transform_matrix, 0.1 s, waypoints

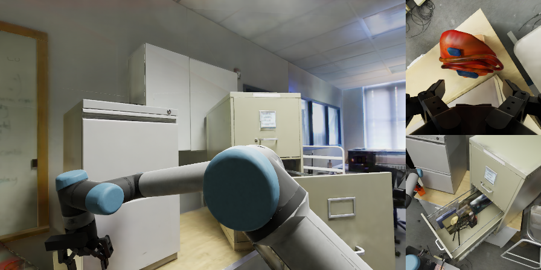R 666 442 159, 11 -15 -98, 55 83 -7, 85. Camera -27 518 539, 80 -59 3, -59 -80 -2
matrix: -0.827 0.551 0.115 0.666 0.533 0.832 -0.154 0.442 -0.180 -0.066 -0.981 0.159; gripper: 0.085

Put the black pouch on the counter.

matrix: -0.827 0.548 0.125 0.664 0.529 0.834 -0.156 0.444 -0.190 -0.063 -0.980 0.167
